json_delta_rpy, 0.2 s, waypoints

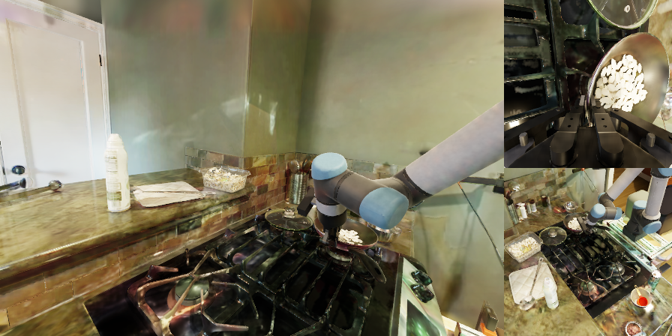R 399 -133 97, -1 -51 -86, -4 -86 51, 6. Camera 258 483 414, 60 -78 -19, -78 -62 7

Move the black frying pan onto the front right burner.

{"arm": {"position": {"x": -1.3, "y": 0.2, "z": -1.9}, "rotation": {"roll": -0.4, "pitch": 0.4, "yaw": 0.0}, "grip": 0.33}}
